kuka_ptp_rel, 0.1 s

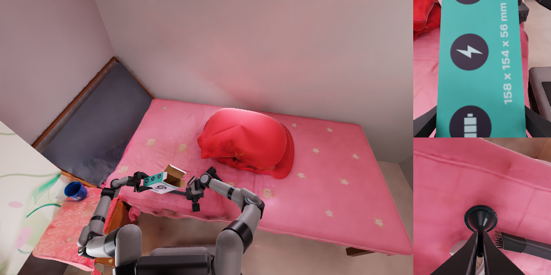R joints -47 29 -69 -87 -56 -39 -62, 393 -33 53, 1 2 -100, -8 100 2, 6. L joints -10 50 -12 -80 29 -22 -85, 453 225 144, 5 -93 -37, -100 -2 -7, 57. Camera -41 -69 1214, 62 -3 -79, -3 -100 2

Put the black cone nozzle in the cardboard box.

R: PTP_REL {A1 -0.35, A2 0.55, A3 -0.03, A4 -0.80, A5 0.69, A6 0.04, A7 -0.39}
R: GRIP(2.0)
L: GRIP(52.1)
